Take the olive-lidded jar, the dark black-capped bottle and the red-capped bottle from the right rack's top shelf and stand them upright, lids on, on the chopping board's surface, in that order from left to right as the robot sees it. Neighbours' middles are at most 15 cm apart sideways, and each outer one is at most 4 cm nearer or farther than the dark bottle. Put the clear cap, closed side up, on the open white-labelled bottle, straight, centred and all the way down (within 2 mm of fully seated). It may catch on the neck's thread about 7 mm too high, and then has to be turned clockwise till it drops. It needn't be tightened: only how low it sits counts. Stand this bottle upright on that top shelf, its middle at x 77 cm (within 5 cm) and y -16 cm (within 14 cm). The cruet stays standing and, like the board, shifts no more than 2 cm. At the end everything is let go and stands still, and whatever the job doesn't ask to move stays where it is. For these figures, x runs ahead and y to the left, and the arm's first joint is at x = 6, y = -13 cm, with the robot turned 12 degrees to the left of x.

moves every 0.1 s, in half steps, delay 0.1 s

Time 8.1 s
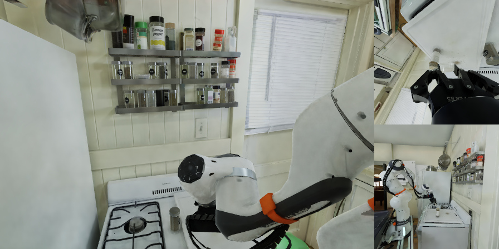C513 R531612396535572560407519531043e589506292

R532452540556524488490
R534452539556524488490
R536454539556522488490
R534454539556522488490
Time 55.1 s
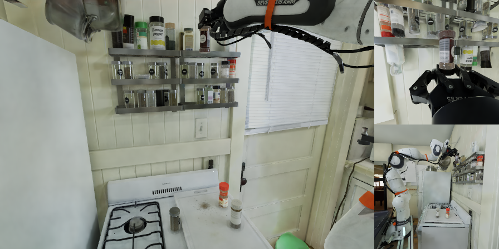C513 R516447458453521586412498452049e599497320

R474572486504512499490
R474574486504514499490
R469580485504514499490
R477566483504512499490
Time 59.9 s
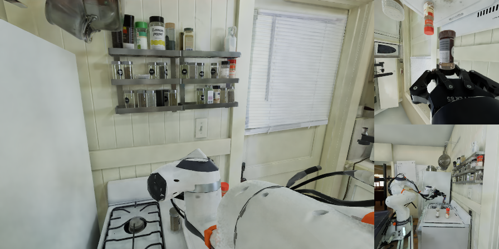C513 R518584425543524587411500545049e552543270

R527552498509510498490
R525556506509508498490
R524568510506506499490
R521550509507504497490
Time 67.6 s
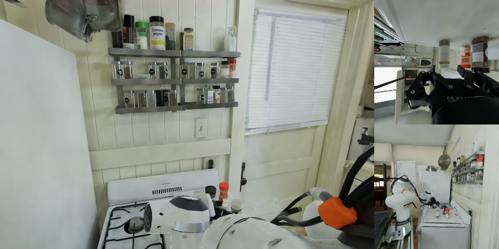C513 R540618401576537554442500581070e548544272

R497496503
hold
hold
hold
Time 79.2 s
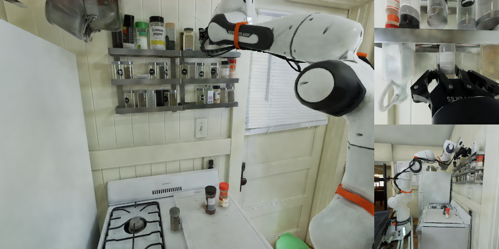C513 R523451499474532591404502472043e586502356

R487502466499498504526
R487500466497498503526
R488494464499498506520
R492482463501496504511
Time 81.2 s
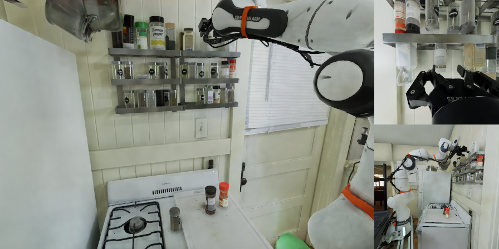C513 R523446482471531590405500469070e587498341

R445500434500520500500
R442502448500522500500
R448500459500522500500
R462494471500522502500
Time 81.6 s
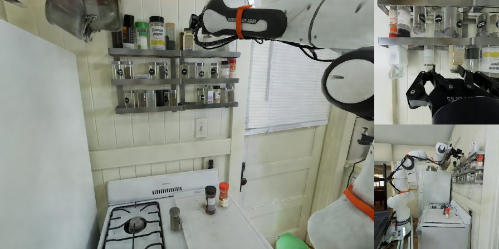C513 R511446473476530592403501475070e586498336

R472486479500520502500
R480482489501516504500
R488480497501514506500
R493482503501512506500
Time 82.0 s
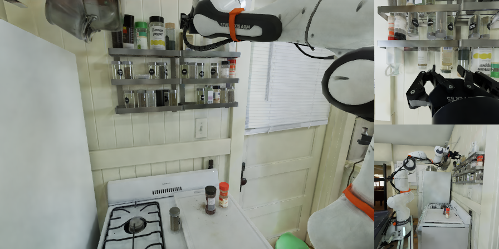C513 R505446468481530594402502480070e584498337

R495484503501512504500
R495484503501510504500
R494486501501510504500
R494486499499510506500
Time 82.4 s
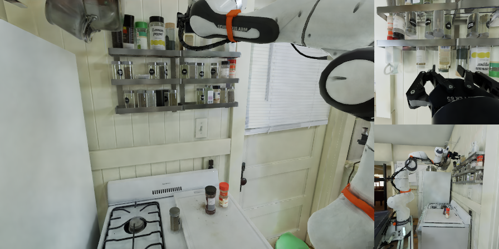C513 R503446468483529594402502482070e583499339

R492486498499510506500
R498486500499508506500
R503486503501508506500
R509488506501508504500
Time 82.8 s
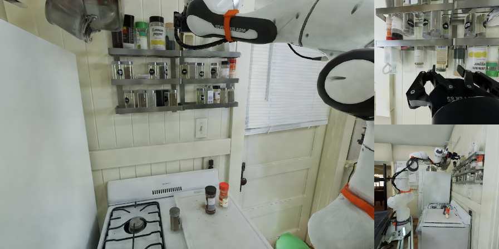C513 R500445467484530594401502483070e582499341

R511488507501508504500
R511488505499508504500
R509488504499508504500
R507490504499506504500
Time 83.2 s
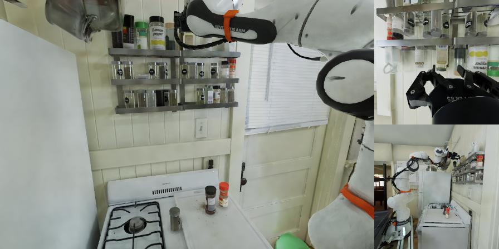C513 R501445467486529595401501485070e582499342

R503494503
R502498502
hold
hold
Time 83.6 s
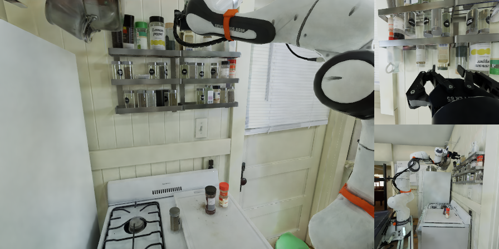C513 R502444468487529595401500487070e582500343

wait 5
R502510519
R503518540
R500526562
R497530575
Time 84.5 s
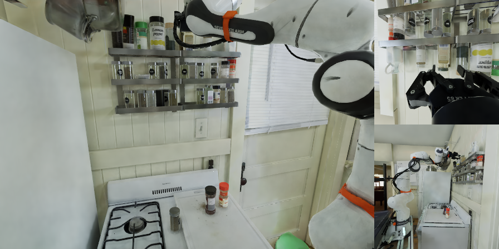C513 R502446471489530595401501488070e582500346

R491524574
R484516568503494503500
R483506549503494503500
R484500535503494503500
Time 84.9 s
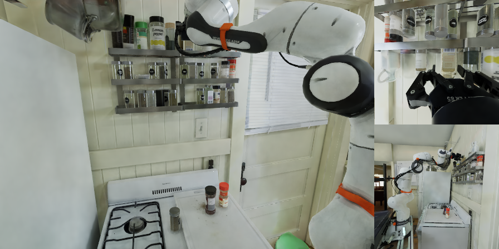C513 R503451481490531595401502489070e581502352

R485494519503494505500
R488490509503496505500
R489490504503496503500
R491492502
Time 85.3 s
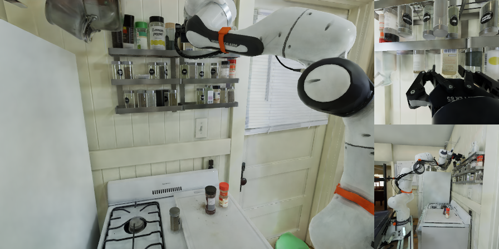C513 R502451483489530595401501488070e580503355

R491494502
R493496503
R494496501
R496498501
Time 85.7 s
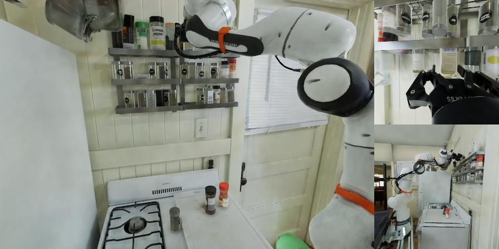C513 R501450483488530595401500487070e580503355

R498500500502498500460
R500502500500498500460
R500502500500500500460
R502504500500500500460
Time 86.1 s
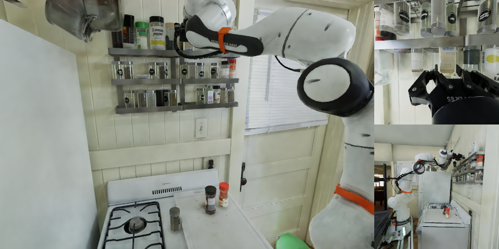C513 R501450483487529595401500487047e580503355

R502504500500500500460
R502504500500500500460
R502504500500500500460
R502504498
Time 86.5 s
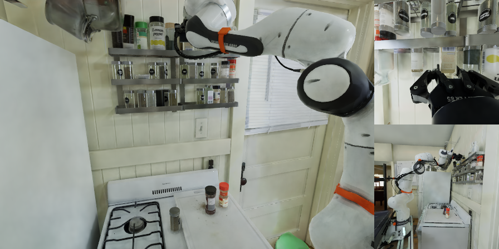C513 R501450483487528595401500486046e580503355

R502504498
R503504497
R501504496
R501488496
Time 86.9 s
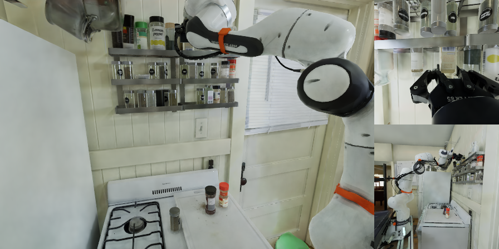C513 R501450483487528595401500486046e580503355

R501470496
R501454496
R500438498
R499446504
R500464508
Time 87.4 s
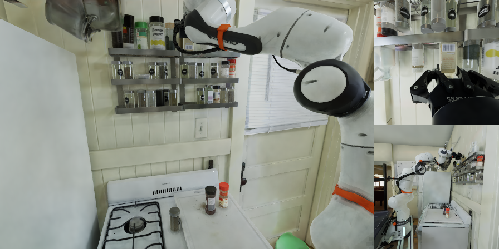C513 R501445481488528595401500487046e578504357

R503480513
R505488515
R505488513
R502488509
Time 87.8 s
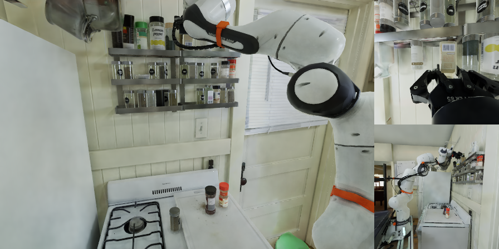C513 R501444482487529595401499487046e575507361

R503486505
R508480502
R515478499
R513480497
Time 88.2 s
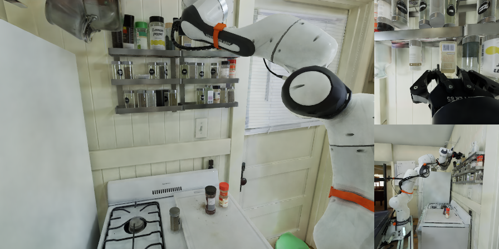C513 R500444483487530595401501486046e573508363

R509488496
R501496496
hold
R498502498
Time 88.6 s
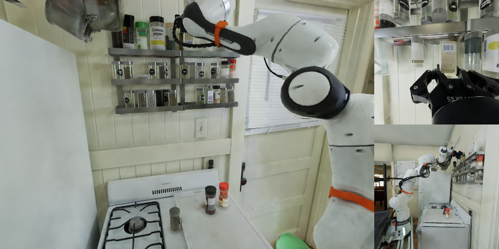C513 R501442483487529595401500486046e573508363

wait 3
R504490482
R508476465
R515476436500504500490
R522478413
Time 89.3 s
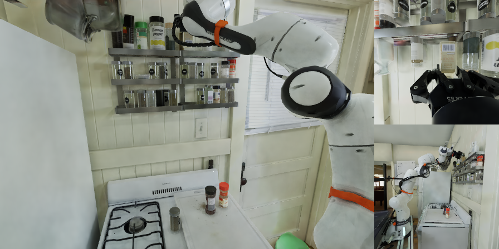C513 R501440480486529595401500486046e574507360

R527490401498508500490
R530506396498510500490
R530520396498514500490
R531530398498514500490
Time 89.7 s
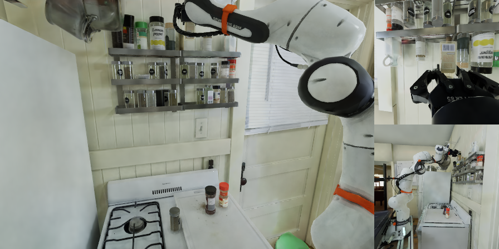C513 R502436465487529595401500486046e579502349

R531530429500514500490
R530550441502516502490
R526566450501518504490
R522582450501520504490
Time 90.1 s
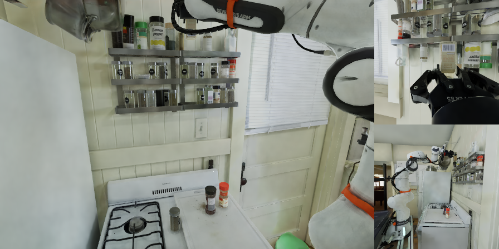C513 R503441454491530595401502490046e582499334

R523564464501516504490
R521570472501516504490
R516578483501516506490
R511592488501516506490e507504434
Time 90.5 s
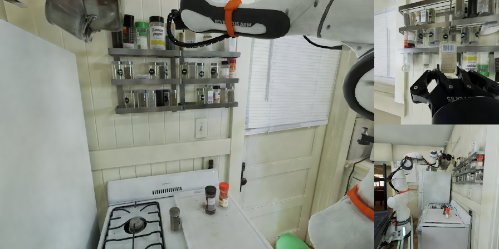C513 R503451448498531595400503497046e583498324

R510574492503512507490e508504446
R508572492505512507490
R507572489505512505490
R505582487505514505490
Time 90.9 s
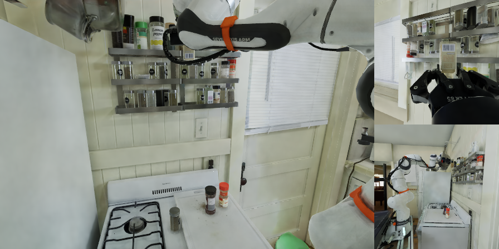C513 R501464447503533594400502502046e583499319

R505564487505512505490
R506568485505512505490
R506572483505512505490
R506582481505512505490
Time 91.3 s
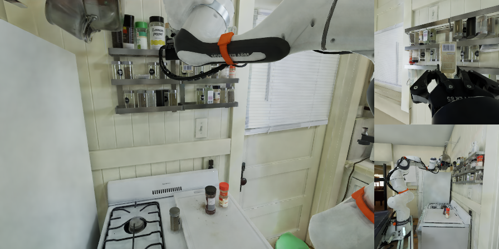C513 R500475445508534594400502508046e583499314

R507564485505510503490
R510566484505510503490
R512570484505510503490
R512582482505510503490
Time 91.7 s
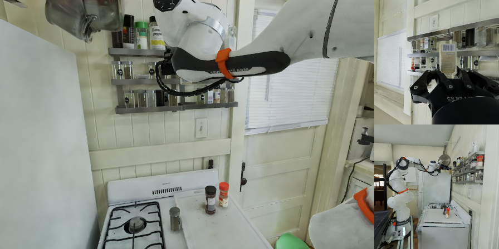C513 R499487442512534593401502512046e582500310

R513564487507508504490
R514564483507508506490
R517568481507510506490
R515578479507510506490
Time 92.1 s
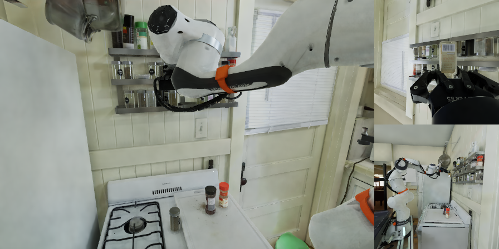C513 R499498440515534593401502515046e582501306

R514560485507508504490
R516564483507508504490
R518566484507508504490
R517578479505508503490
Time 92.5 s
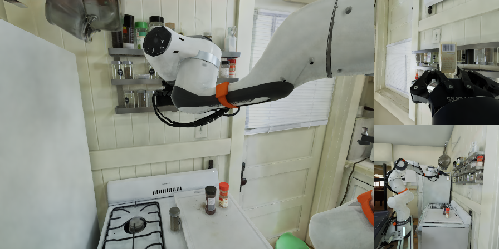C513 R499510436518534592402502519046e582502303

R516560485505508503490
R518562484507508506490
R519564482507508506490
R521576480507508506490
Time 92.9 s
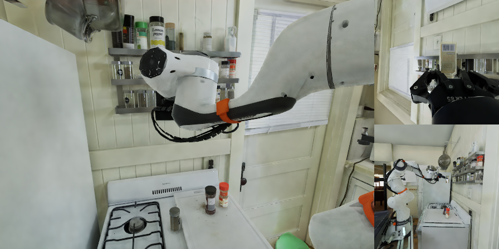C513 R499521433521535591402502521046e581504300

R518558486507506504490
R518560484507506504490
R518564484507506504490
R519576480507508504490
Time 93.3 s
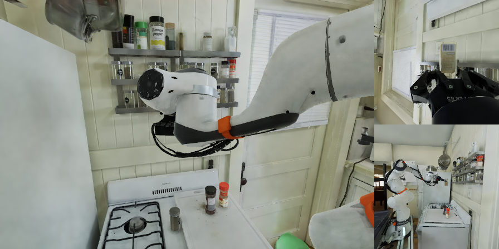C513 R500532429523534591403502524046e580505297

R518560486507506504490
R520560486507506504490
R522564484507508506490
R520574482505508505490
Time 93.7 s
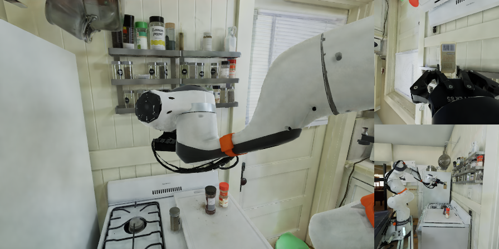C513 R501543426525534590403502526046e580506295

R519558488505506505490
R520560486505508503490
R520564486507508504490
R520576482507508504490
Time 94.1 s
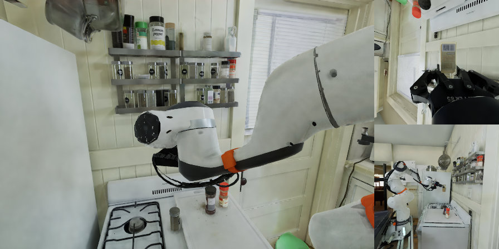C513 R501555422527534590404502528046e579507293

R521558488507508504490
R522558486505508503490
R522562486505510503490
R520574482505510505490
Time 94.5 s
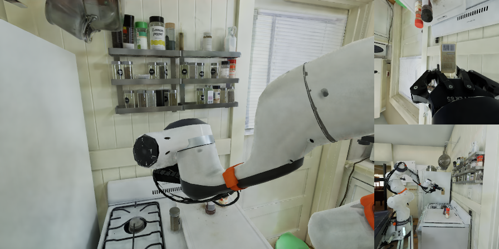C513 R502566419528534590404503529046e577508292

R521558488505510505490
R522564486505510505490
R522568486505512505490
R522580483503512505490
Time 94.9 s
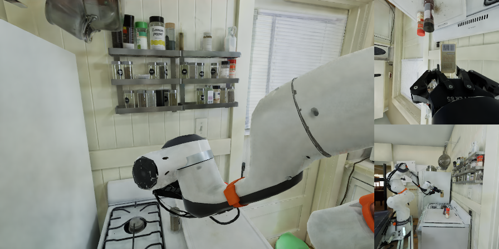C513 R503576415530533590405502531046e574509292

R521564488503510505490
R520570492501510504490
R521576497501512504490
R521590497501512504490
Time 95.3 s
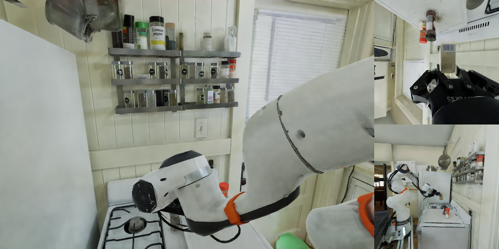C513 R504587413532532589406502533046e570511292

R518574500501510506490
R519576506499510506490
R517582514498508508490
R516594520498508508490
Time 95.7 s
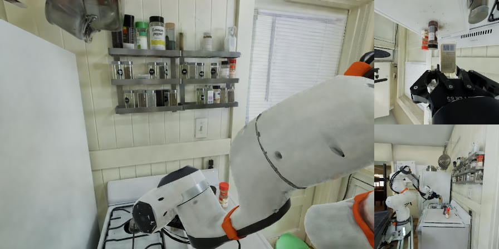C513 R506598412534531589406503535046e564513293

R516576518500506508490
R517576524501506506490e439550480
R515572524503506505490
R515572526503506505490
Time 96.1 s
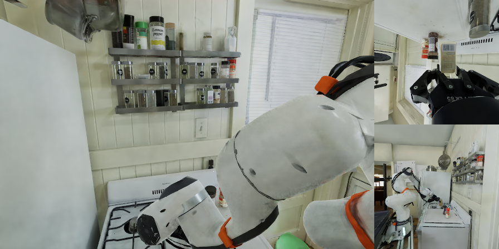C513 R507610414534534588406503535046e557516294

R515556524505506505490
R513550523505506505490
R512544521505506507490
R508542518503506507490
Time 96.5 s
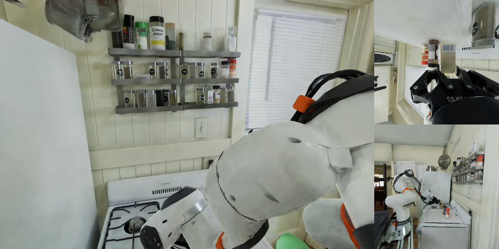C513 R508617416534532588406503535046e551521292

R509536516503506507490
R505530513503506507490
R503526513502506509490
R502526511502506509490
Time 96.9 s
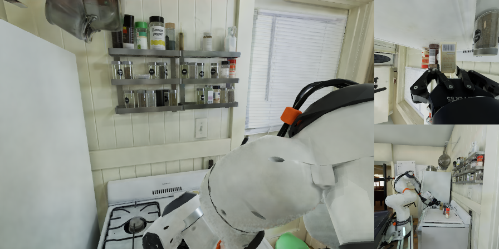C513 R509622416534532588406504535046e548524292

R502520511502506509490
R502520511503506507490
R502522511503506507490
R502518511500506508490
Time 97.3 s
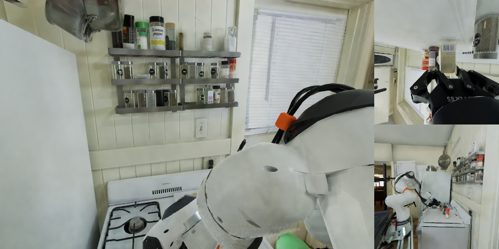C513 R509624416534532588406503535046e547525291

R501514513500506508490
R501510513500506508490e486522491
R502510511500506508490
R502508511503506507490
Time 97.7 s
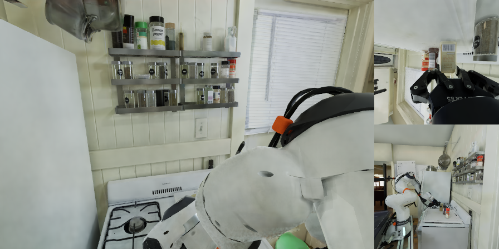C513 R509625416534532588407503535046e546526291

R502506511503506507490
R502506511501504504490
R500506508
R501504504
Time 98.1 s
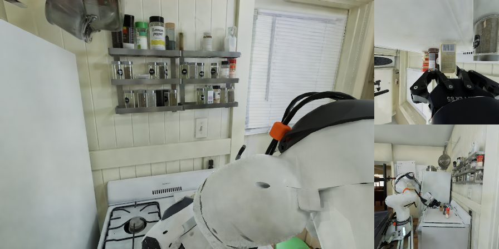C513 R509625418536532588407500538046e545528290

R502504500
R500504498
R501504496
R501504496
